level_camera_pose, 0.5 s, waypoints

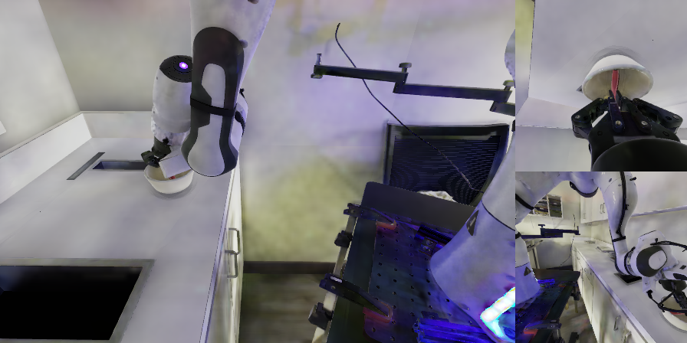R -250 353 594, -36 82 44, -77 0 -63, 12. Camera 412, 0 53 85, 100 0 0
R438588398464582544423500437012

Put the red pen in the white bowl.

R437588398464582544423501436000
